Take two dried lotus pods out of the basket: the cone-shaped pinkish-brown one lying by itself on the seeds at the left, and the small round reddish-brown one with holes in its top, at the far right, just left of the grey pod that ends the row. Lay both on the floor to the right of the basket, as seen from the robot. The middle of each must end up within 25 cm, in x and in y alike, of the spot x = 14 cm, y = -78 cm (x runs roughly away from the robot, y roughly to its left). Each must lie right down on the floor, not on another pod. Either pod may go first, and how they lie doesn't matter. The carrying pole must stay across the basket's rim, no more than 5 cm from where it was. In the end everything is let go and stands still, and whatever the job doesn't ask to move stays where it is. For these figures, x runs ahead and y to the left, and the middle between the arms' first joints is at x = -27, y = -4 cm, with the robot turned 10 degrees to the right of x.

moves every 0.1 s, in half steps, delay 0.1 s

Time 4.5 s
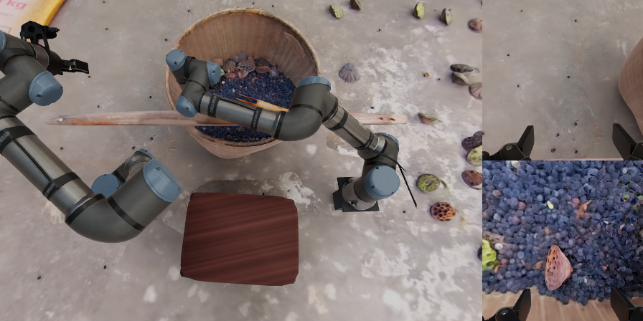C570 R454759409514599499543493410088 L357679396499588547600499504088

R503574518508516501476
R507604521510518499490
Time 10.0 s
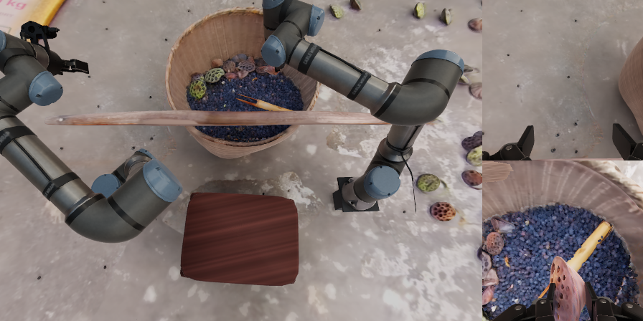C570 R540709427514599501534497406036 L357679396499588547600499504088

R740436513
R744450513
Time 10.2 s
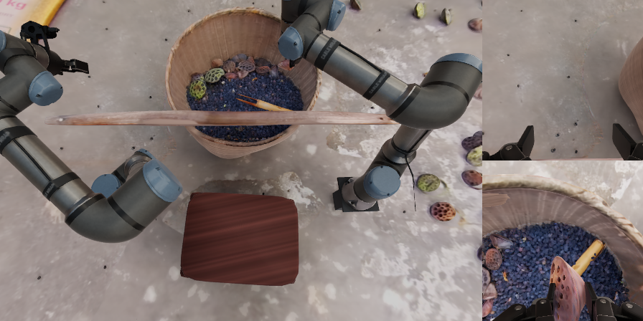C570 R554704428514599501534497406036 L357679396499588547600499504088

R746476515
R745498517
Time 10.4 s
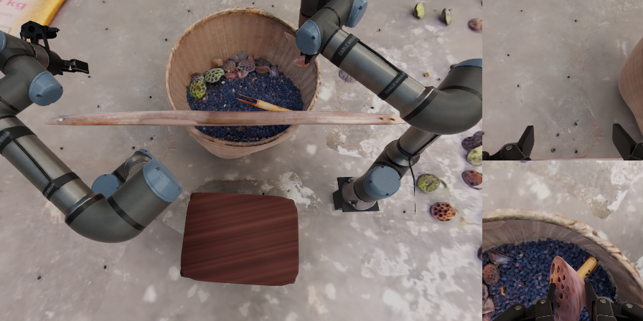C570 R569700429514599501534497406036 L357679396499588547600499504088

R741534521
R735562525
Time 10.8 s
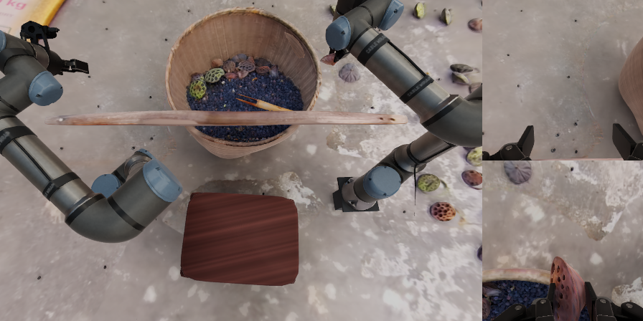C570 R598703432514599501534496406036 L357679396499588547600499504088

R688650529
R674670530502498502490
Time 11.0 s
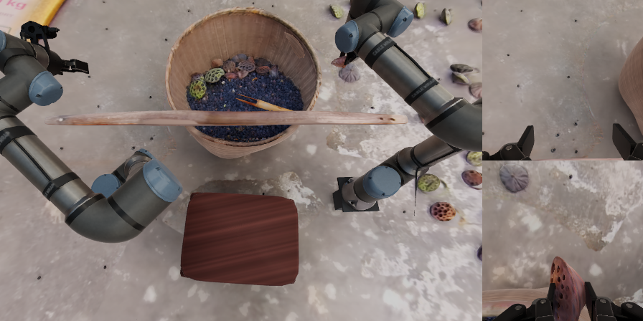C570 R611710434514599502534497406036 L357679396499588547600499504088

R658686531
R646700532500498504490
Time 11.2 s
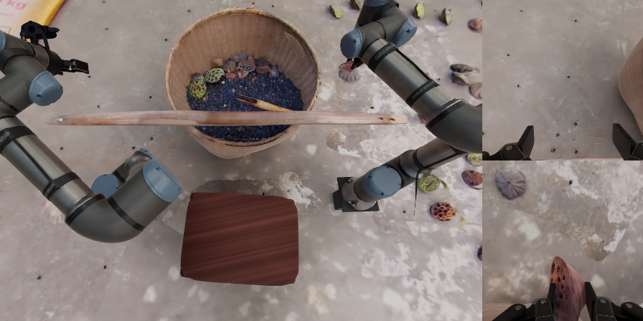C570 R621720436514599502534497406036 L357679396499588547600499504088

R630710531
R620718533500500504490
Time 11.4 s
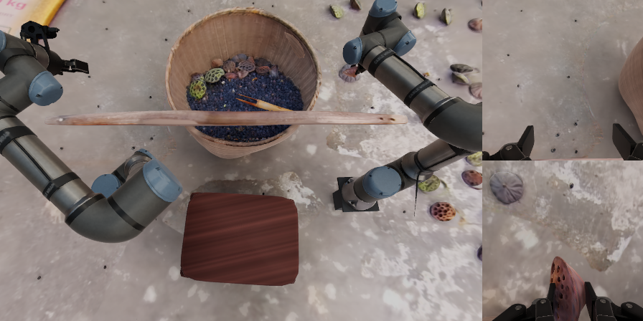C570 R630731438513599503534498406036 L357679396499588547600499504088

R606724532
R598730531500500504490
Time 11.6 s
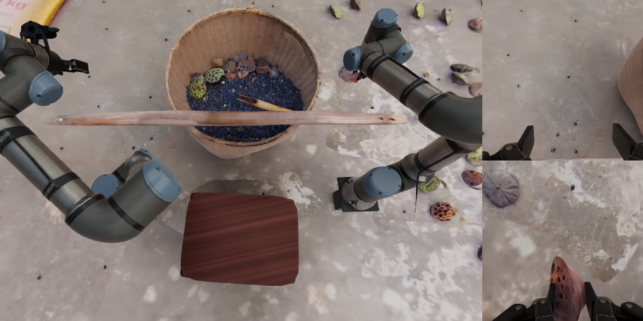C570 R638744441512599503535498406036 L357679396499588547600499504088

R584734532
R576738531500500504490
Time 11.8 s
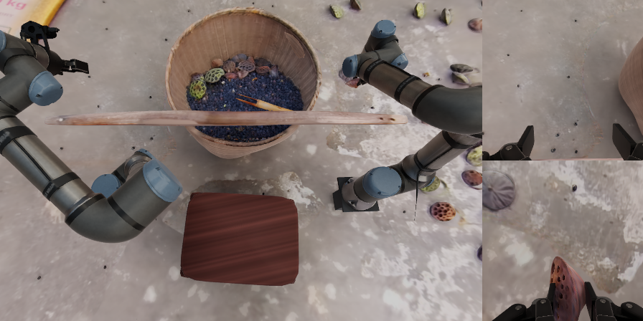C570 R644758443512599503535499406036 L357679396499588547600499504088

R562742532
R550744534500500500490
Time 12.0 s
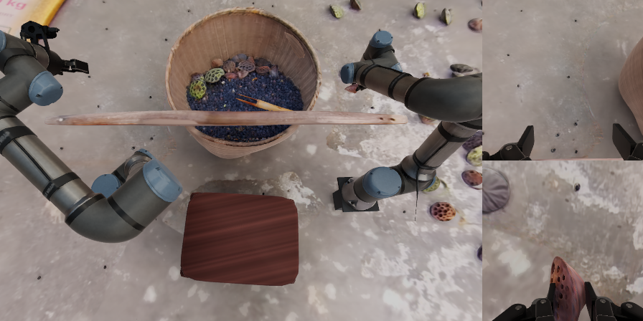C570 R648772445511599503535499406036 L357679396499588547600499504088

R534734530498500496490
R522722528498500494490
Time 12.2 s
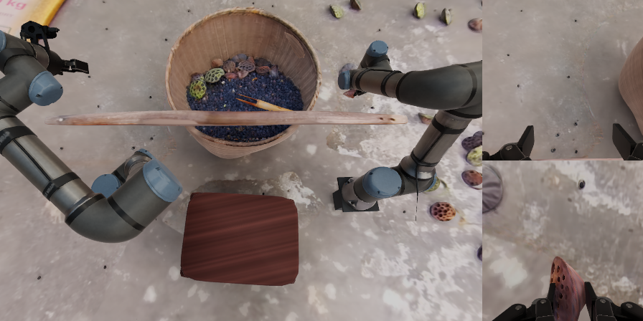C570 R651783447511599503535499406036 L357679396499588547600499504088

R513692521496500494490
R507666517498500494490
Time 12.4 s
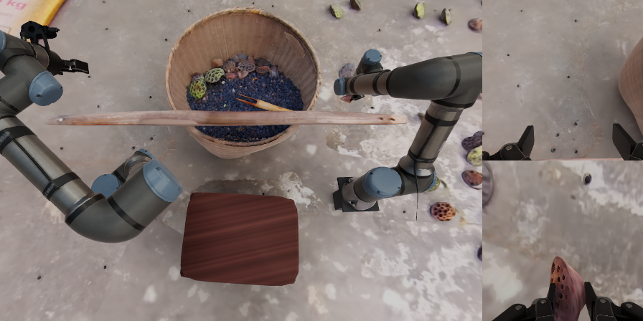C570 R653800449512599503535498406036 L357679396499588547600499504088

R503634512
R501610508
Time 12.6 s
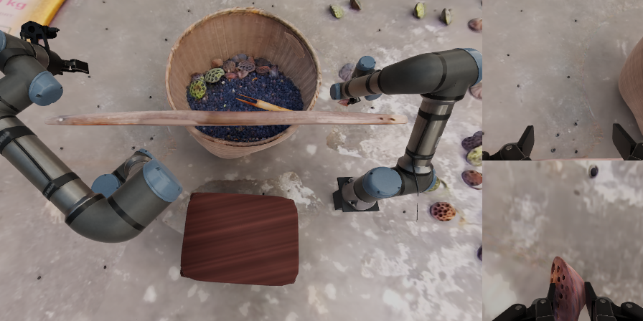C570 R654808450513599502535498406036 L357679396499588547600499504088

R500586504
R498570502
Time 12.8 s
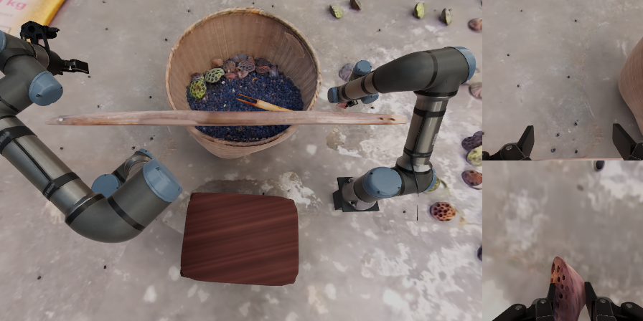C570 R654817451514599502535497406036 L357679396499588547600499504088

R498548502
R498532502
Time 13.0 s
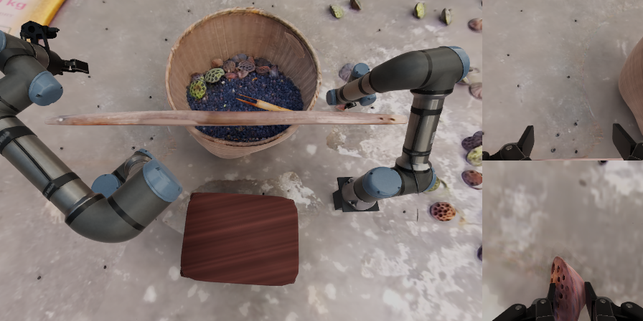C570 R654821451514599502535497406036 L357679396499588547600499504088

R498518502498500500540
R498510500498500500540
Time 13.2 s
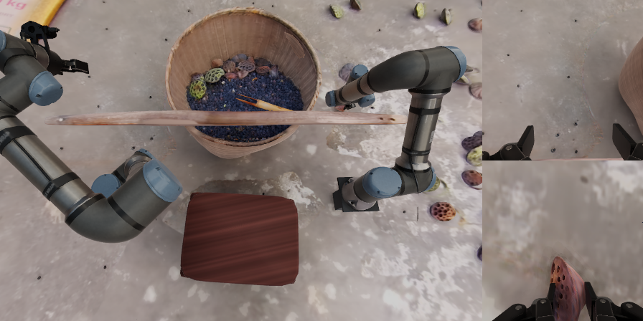C570 R654823451514599502535497406036 L357679396499588547600499504088

R498506500498500500540
R498504500500500500540
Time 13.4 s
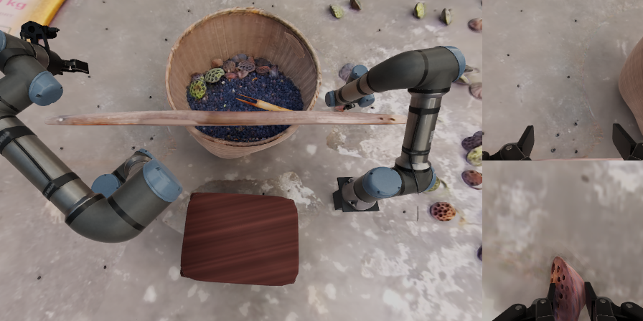C570 R654824451514599502535497406039 L357679396499588547600499504088

R498502500500500500540
R500500500500500500531
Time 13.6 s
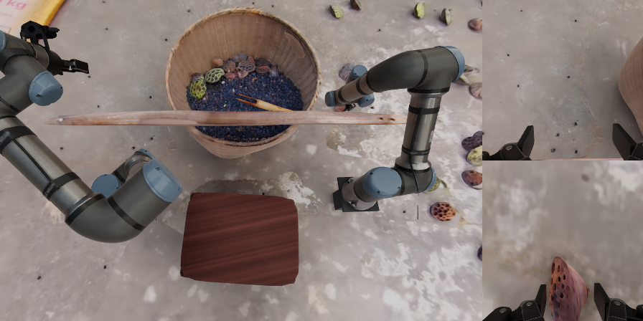C570 R654824451514599502535497406064 L357679396499588547600499504088

R500498500500500500516
R500498500500500500512
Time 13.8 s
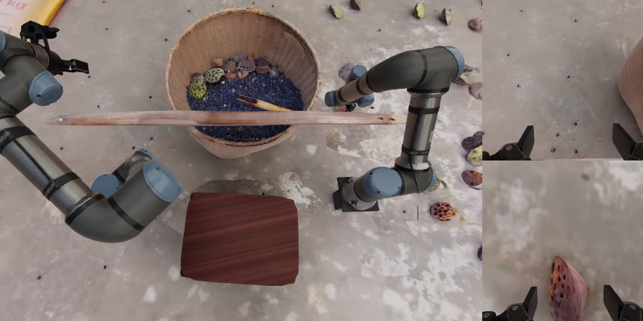C570 R654824451514599502535497406078 L357679396499588547600499504088

R500498500500500500507
hold
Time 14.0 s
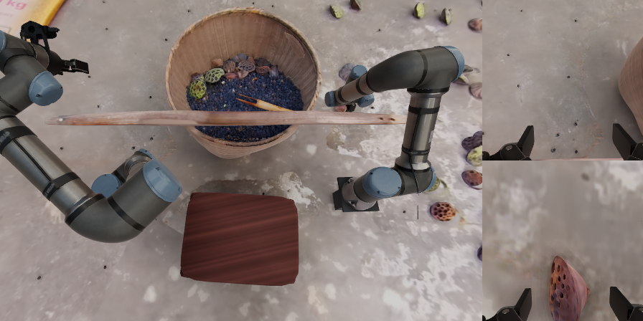C570 R654824451514599502535497406087 L357679396499588547600499504088

hold
hold
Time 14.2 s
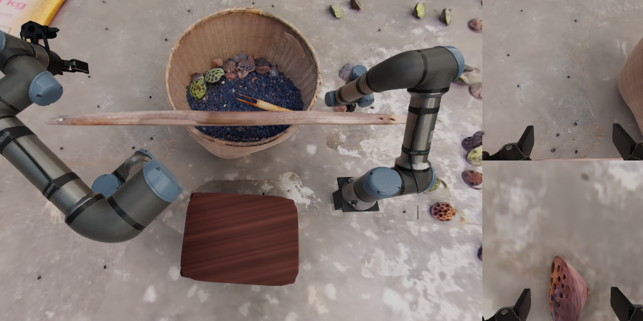C570 R654825451514599501535496406088 L357679396499588547600499504088

R498480500
R494460500
R492418495502494502500
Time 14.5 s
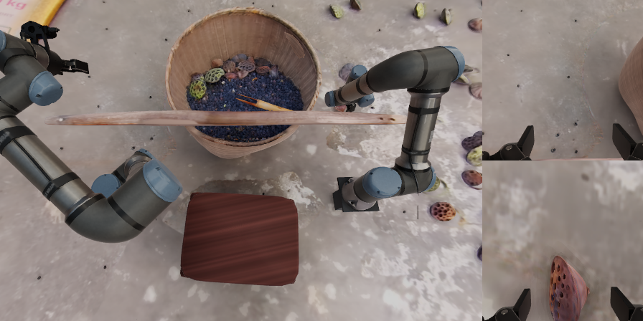C570 R654824451514599502535497406088 L357679396499588547600499504088

R493382491502490504500
R493338485503476508500
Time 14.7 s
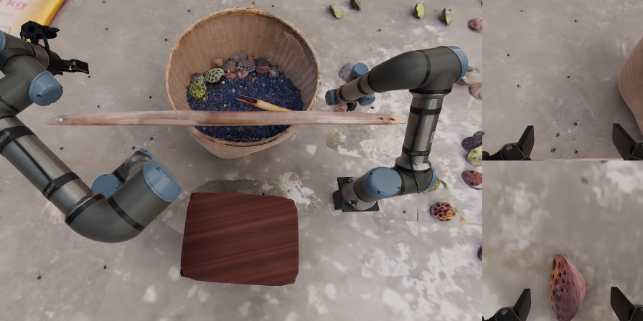C570 R653820451514599502535497406088 L357679396499588547600499504088

R493304479505462510500
R486280475505452510500
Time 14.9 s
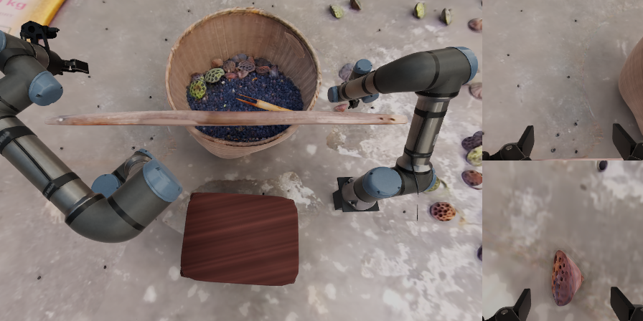C570 R652811451512599503539498408088 L357679396499588547600499504088

R480266473505446508500
R466260474506444504500
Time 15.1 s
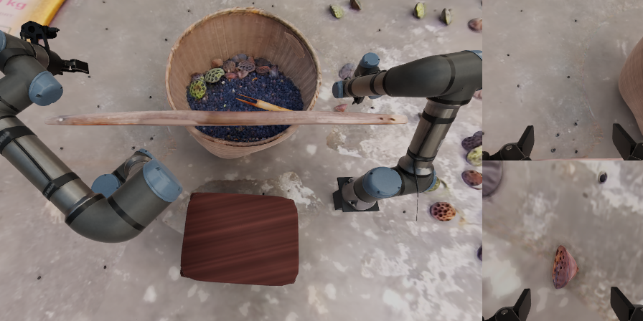C570 R652797450510599505547500412088 L357679396499588547600499504088

R456258475504442500500
R439260478504442496500
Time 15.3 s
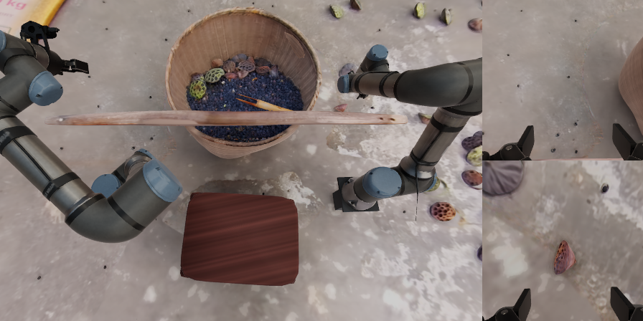C570 R650783448508599508557502418088 L357679396499588547600499504088

R427262481504442496500
R413266484504442496500
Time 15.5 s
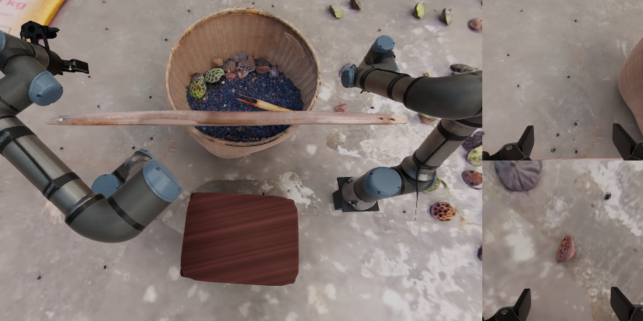C570 R647769447507599509567502426088 L357679396499588547600499504088

R401270485504444496500
R385278488504444496500
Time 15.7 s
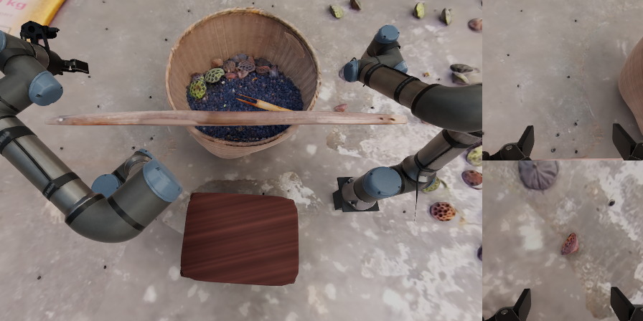C570 R642754446507599511575502434088 L357679396499588547600499504088

R372284489504444496500
R354298492504442496500
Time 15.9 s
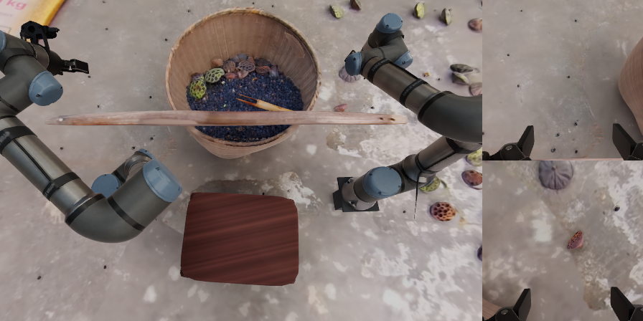C570 R637744446506599512581502441088 L357679396499588547600499504088

R340310495504440498500
R318334497504438498500
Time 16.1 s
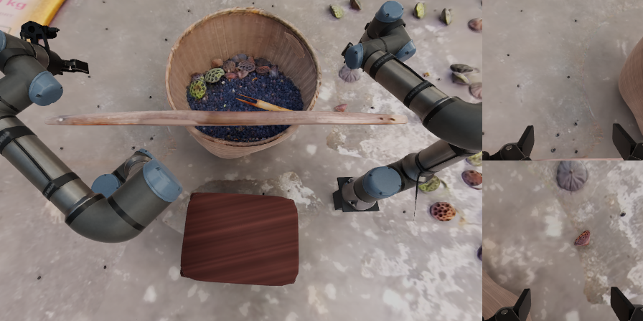C570 R626728445505599514589502454088 L357679396499588547600499504088

R301354502504438498500
R283388507504436498500
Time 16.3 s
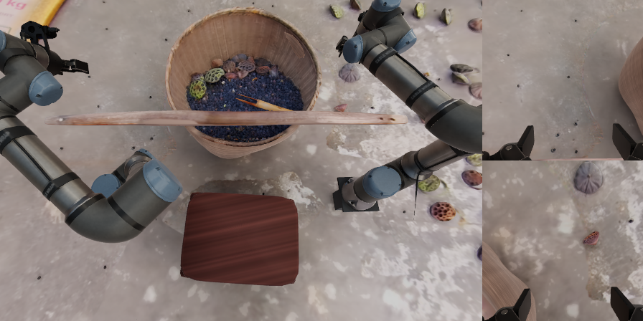C570 R616718445504599516594502465088 L357679396499588547600499504088

R271414510504436498500
R260454517504436496500
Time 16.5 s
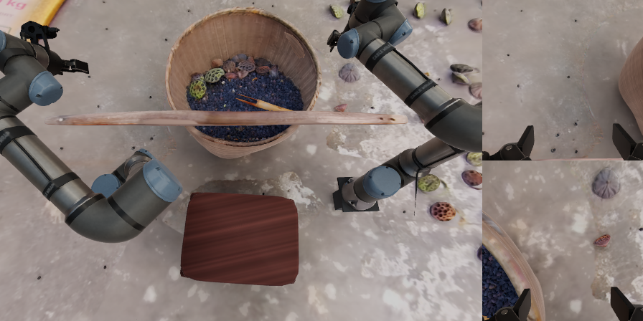C570 R603710445502599517598502478088 L357679396499588547600499504088

R256484523504436496500
R259522533504434496500
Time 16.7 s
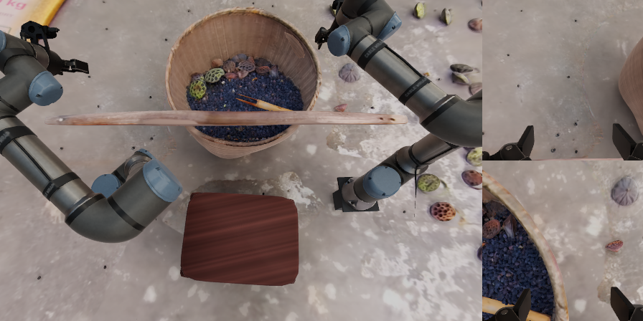C570 R589706446500598518600502491088 L357679396499588547600499504088

R262550541504434498500
R276586554504432498500
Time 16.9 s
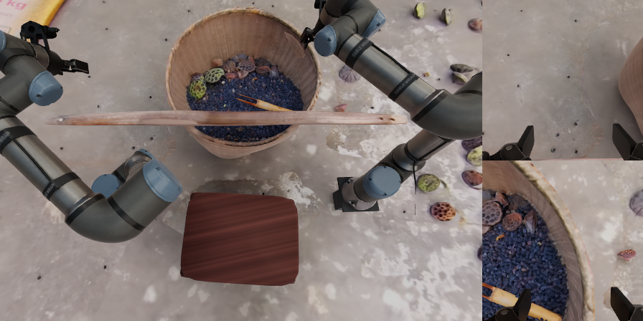C570 R575707448498598519600501505088 L357679396499588547600499504088

R289614565504430498500
R314644577504430500500
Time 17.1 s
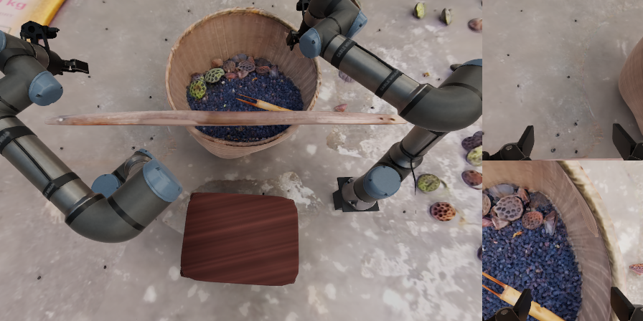C570 R561711451496598519598501519088 L357679396499588547600499504088

R335666587504428500500
R367686597504430502500
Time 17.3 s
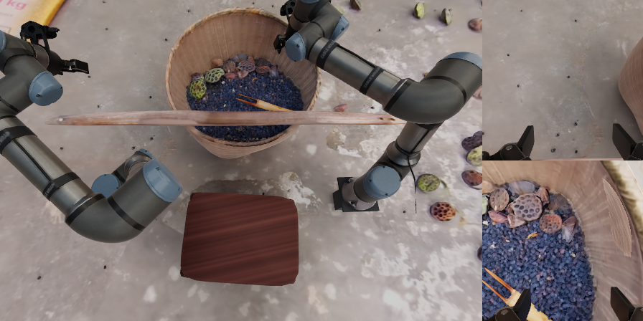C570 R549719456493598519594500533088 L357679396499588547600499504088

R390700602502430502500
R421704603502438502500
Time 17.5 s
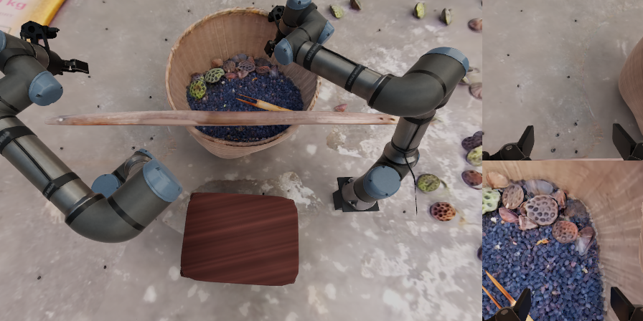C570 R540729461490598518588500547088 L357679396499588547600499504088

R445702602502444502500
R464674584502460502500
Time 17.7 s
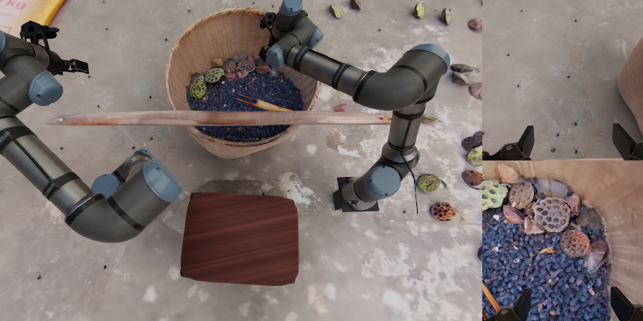C570 R536738466488598518583500556088 L357679396499588547600499504088

R477646565500472502500
R487602541500484500500
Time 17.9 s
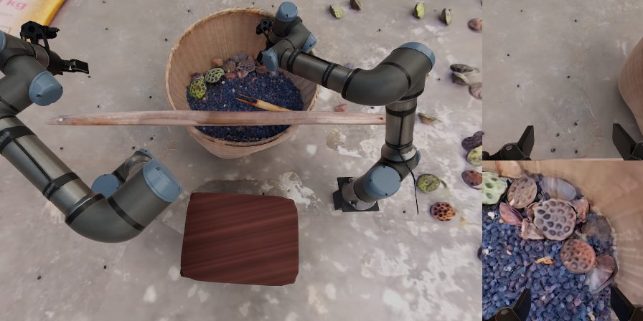C570 R532752473485598516575500566088 L357679396499588547600499504088

R494564526500492500500
R497538514
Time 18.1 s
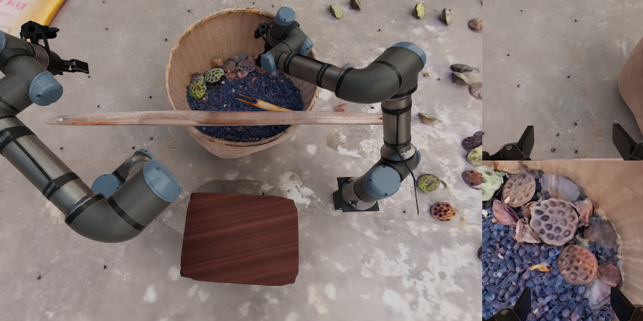C570 R531759476484597516572501569088 L357679396499588547600499504088

R499520508
R500512504
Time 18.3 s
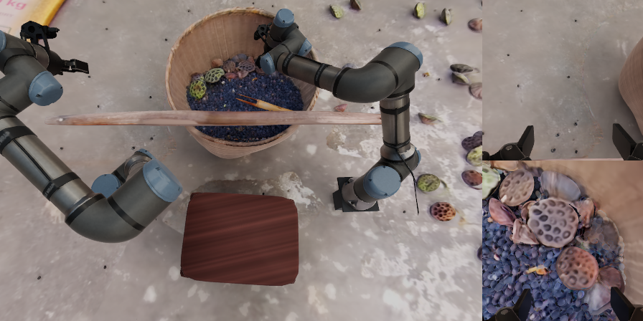C570 R531761476484597516572501570088 L357679396499588547600499504088

R500508502
R500506502
